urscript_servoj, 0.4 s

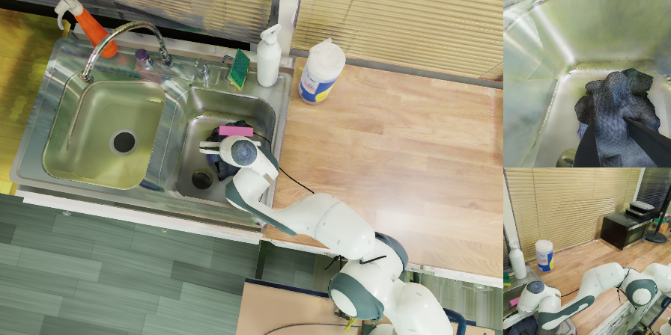R joints 38 70 19 -53 -26 142 96, 571 656 -91, 25 28 -93, 18 -95 -24, 43. Camera 303 504 986, 19 3 -98, 17 -99 0
servoj([0.6671, 1.2157, 0.3384, -0.9202, -0.4556, 2.4703, 1.6826])
rq_move(134)

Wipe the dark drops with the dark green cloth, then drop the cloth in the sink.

servoj([0.6323, 1.0702, 0.3457, -1.1015, -0.4599, 2.4989, 1.7134])
rq_move(131)
